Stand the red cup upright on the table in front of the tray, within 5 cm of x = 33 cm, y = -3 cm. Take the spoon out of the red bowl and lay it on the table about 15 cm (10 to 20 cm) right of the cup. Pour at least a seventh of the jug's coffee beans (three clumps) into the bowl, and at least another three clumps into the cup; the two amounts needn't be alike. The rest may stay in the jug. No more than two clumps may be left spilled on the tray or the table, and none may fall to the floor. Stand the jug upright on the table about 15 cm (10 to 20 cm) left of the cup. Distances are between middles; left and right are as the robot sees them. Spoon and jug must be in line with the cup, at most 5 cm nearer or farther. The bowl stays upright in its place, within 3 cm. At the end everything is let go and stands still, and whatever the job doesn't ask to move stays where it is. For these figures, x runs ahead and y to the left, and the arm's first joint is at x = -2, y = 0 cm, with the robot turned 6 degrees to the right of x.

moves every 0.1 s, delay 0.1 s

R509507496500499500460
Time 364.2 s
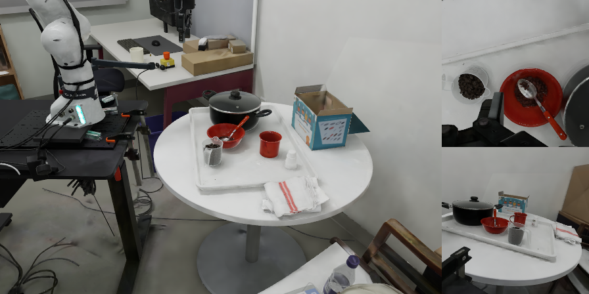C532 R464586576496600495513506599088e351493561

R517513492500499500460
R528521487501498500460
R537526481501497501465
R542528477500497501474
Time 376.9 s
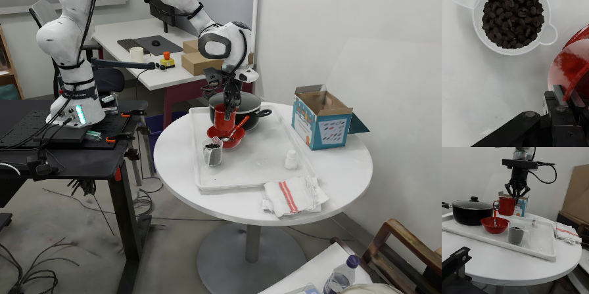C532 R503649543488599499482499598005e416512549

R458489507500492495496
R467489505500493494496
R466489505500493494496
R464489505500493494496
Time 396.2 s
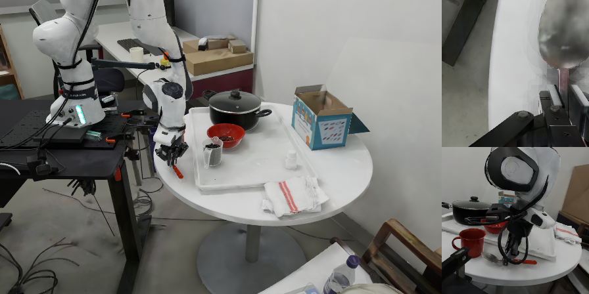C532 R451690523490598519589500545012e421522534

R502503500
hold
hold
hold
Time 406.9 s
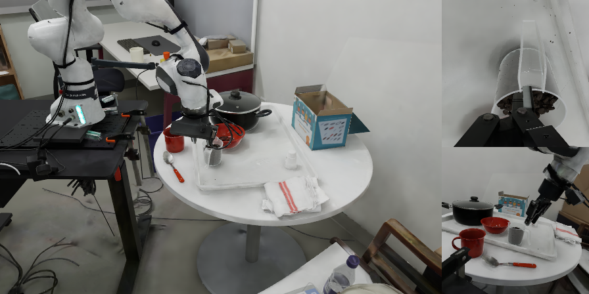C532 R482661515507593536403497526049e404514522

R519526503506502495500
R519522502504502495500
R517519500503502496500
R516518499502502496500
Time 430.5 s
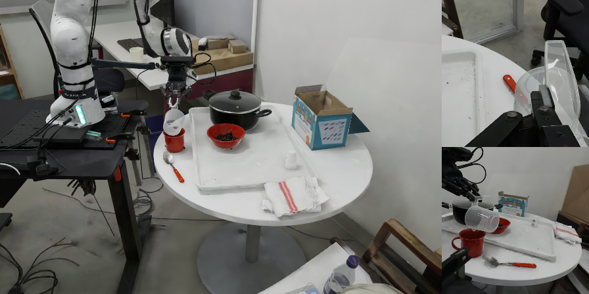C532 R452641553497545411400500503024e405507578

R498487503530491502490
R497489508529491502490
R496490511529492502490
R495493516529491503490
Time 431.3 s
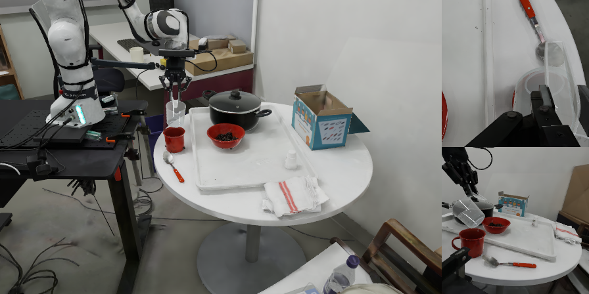C532 R453639561500586448400496492024e381494563

R498496524528490502490
R498498523528490501490
R499500523528490501490
R499504523527490500490
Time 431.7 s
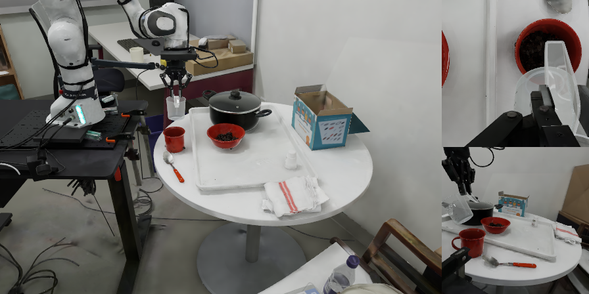C532 R454639569498597474401494486024e376493560

R499507524527490500490
R499514524527491500490
R500521523526492500490
R501533518524493500490
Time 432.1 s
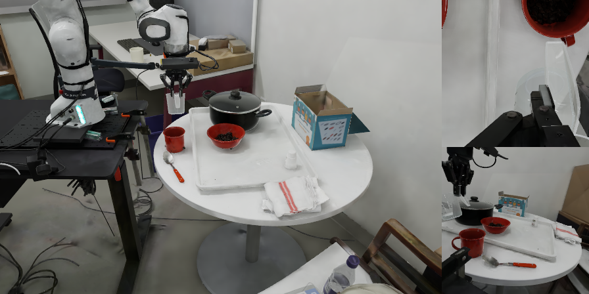C532 R453641577495600503402496480024e377493559

R502543512521494501490
R505541505514494500490
R508545502512495500490
R509546503512495501490
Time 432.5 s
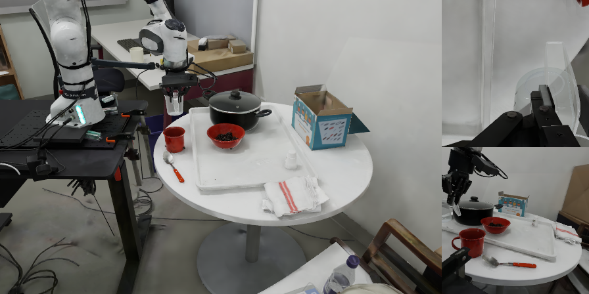C532 R451651582492596527402498478024e387496562

R508543504512495501490
R507540503511495502490
R507535502509496501490
R506530501507497500490
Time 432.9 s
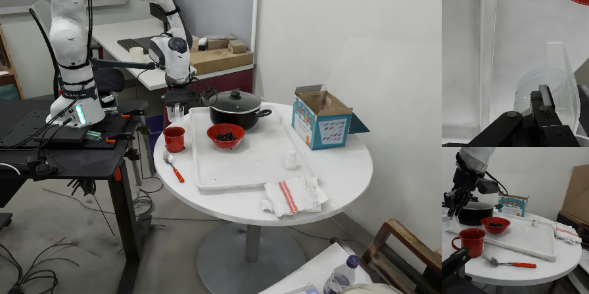C532 R451662583489592537403498477024e401502567

R505521501505497499490
R504517501503497499490
R503513501502497499490e516510490
R503512501502497498490e514509488
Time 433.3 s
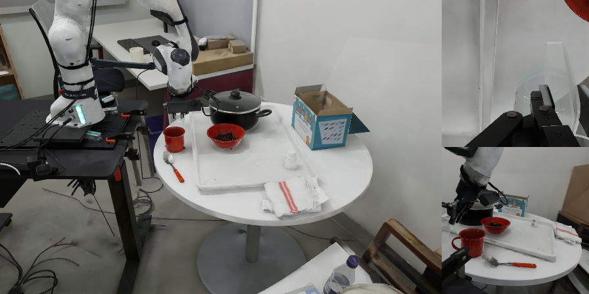C532 R452669584488591541403498476024e409507567

R503509498501497498490
R503509494500497497490
R503510494499497497490
R503511495499497497490
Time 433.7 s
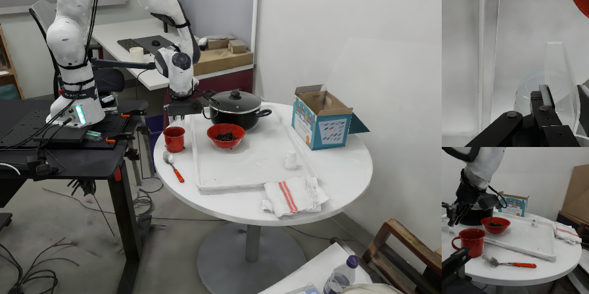C532 R452671585487589543403497476024e412509566

R502512495499497497490e511508487
R502510495499498497490e509506487
R502507494499498498490
R503504493499498498490
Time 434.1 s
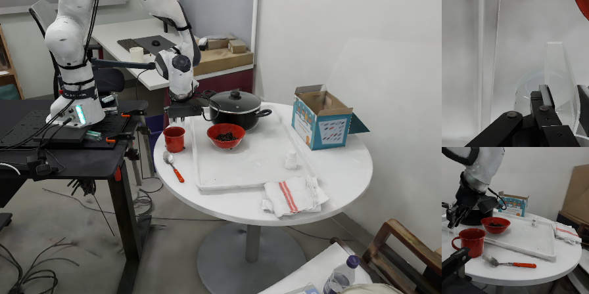C532 R452674585487589543403498476024e414510564

R503502494499497497490
R503501495499497497490
R502501495499496497490
R501501495499497498490
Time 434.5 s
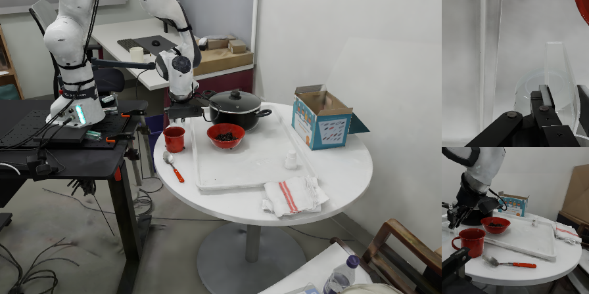C532 R453674585488589543403498476024e415511563

R500501496
R499501497
R498501498
R498501499
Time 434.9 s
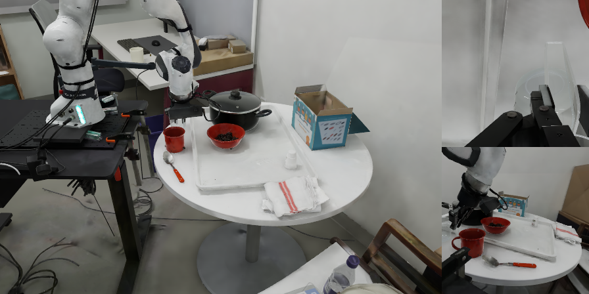C532 R453674584489590542403500475024e415511562

hold
hold
R499499500500500500540
R499499500500500500540
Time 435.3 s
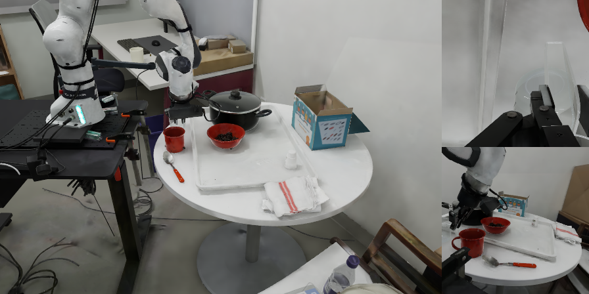C532 R453675584488590542404500474024e415511562

R499499500500500500540
R499499500500500500540
R499488499500500500540e490491491
R500477498500500500536e480484490
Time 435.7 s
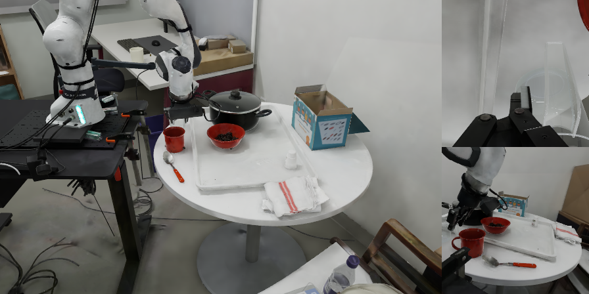C532 R453674584488590542404500473056e415511562

R500457495499501500527
R501437493499503500518
R500422492494504499509
R499412489490506498500
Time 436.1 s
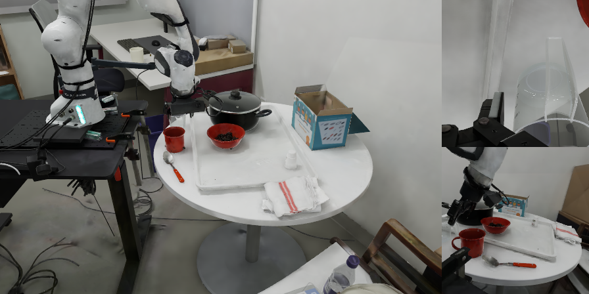C532 R455667582488591539404499472088e409507560

R494431493491505498500
R492438494488506497500
R490446491484507498500
R493448487480508497500
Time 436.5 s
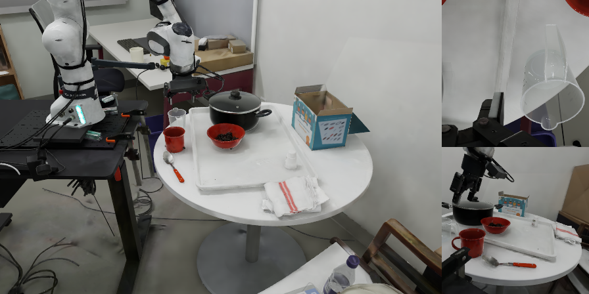C532 R458648578492596528403500475088e389496559

R496447485477509496500
R497447486478510495500
R496448486478510495500
R495456486482509496500
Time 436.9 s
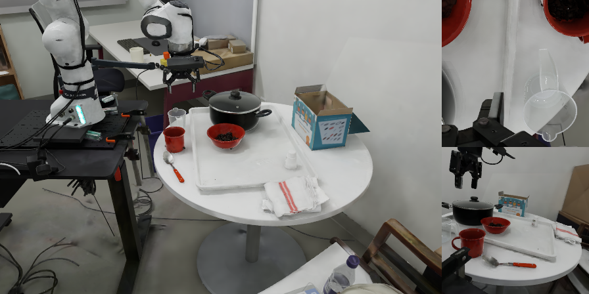C532 R459635573498600505402499480088e374493559

R495464485484508497500
R494477488490506499500
R494486491494505500500
R494492495498504501500
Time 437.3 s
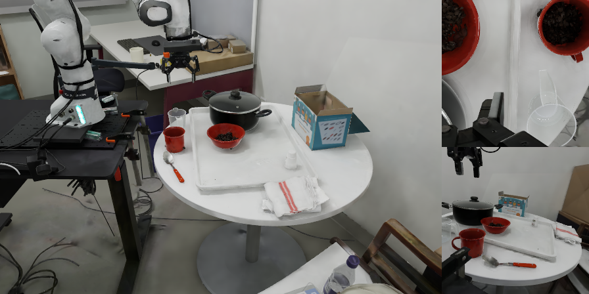C532 R459626571502600491401501485088e364492560

R495495496499503501500
R495496497499503501500
R495496498499503501500
R496495498
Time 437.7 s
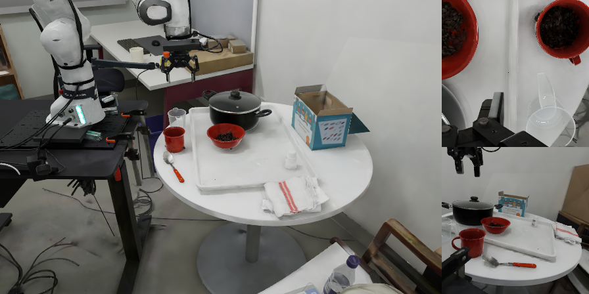C532 R459626570502599490401500486088e363492561

R497496499
R499497500
hold
hold
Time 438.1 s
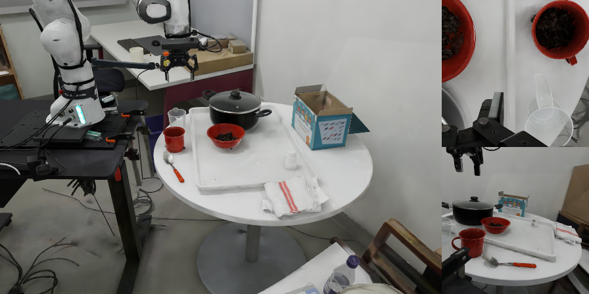C532 R458624569501599489401500488088e362492561

hold
hold
hold
hold
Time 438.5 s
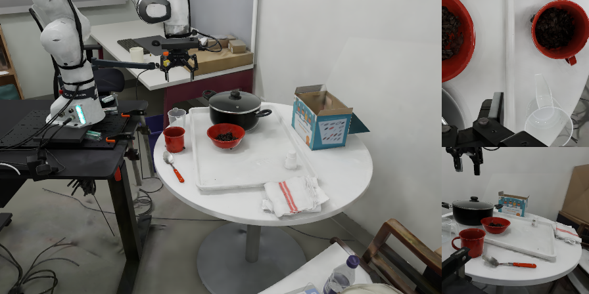C532 R458624569501599489401500488088e361492561

hold
hold
hold
hold
